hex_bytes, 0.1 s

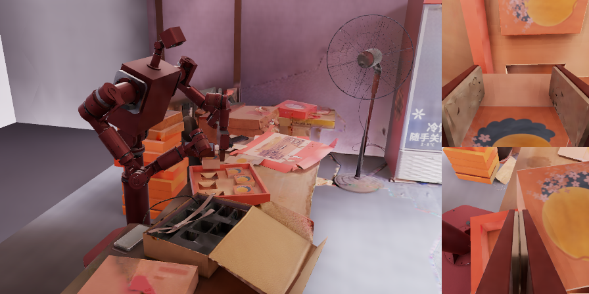R -97 719 1822, 2 67 74, 100 2 -5, 0. L 3 725 1844, -6 100 -1, 12 0 -99, 45. Camera 846, 0 34 94, 100 0 0

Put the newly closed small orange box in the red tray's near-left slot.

7D37F87F38167E67EEFFF7F78248107F37FE7D1678
